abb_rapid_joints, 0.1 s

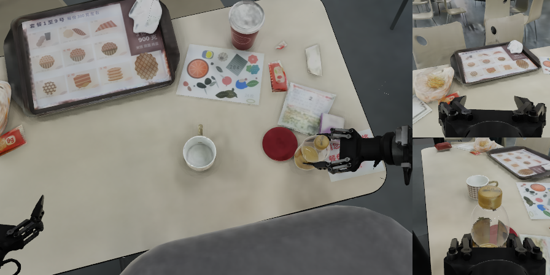R joints 24 -4 -109 97 46 27 -38, 287 -295 90, 26 76 -59, 94 -34 -1, 55. L joints 116 -69 -71 -137 -23 33 32, 298 320 219, 79 -24 -57, -29 -96 1, 89. Camera 109 -15 1088, 25 -5 -97, -21 -98 0
T_ROB_R: MoveAbsJ [24.3,-4.4,-108.5,96.9,45.7,27.1,-38.5], vmax, fine, tool0;
T_ROB_R: g_MoveTo 54.8;
T_ROB_L: MoveAbsJ [116.2,-69.4,-71.0,-136.6,-23.4,32.5,32.3], vmax, fine, tool0;
T_ROB_L: g_MoveTo 89.4;

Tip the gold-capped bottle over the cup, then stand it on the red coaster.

T_ROB_R: MoveAbsJ [26.4,-10.2,-103.7,100.7,44.9,22.0,-43.8], vmax, fine, tool0;
T_ROB_R: g_MoveTo 14.5;
